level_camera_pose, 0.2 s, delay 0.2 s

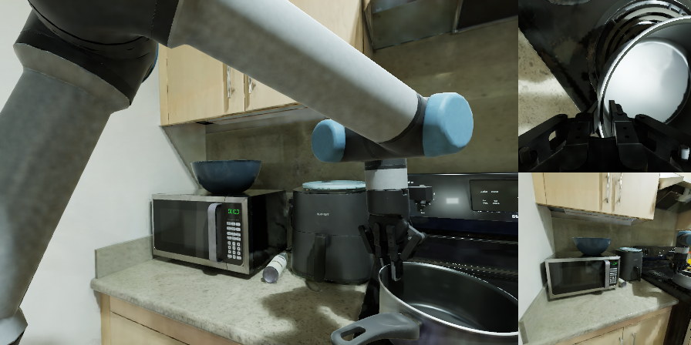R 253 195 490, 2 100 -3, 49 -4 -87, 11. Camera 308, 0 0 100, 100 3 0
R563549373502600497549496413011

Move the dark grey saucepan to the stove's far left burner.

R564551372502600497549496413000
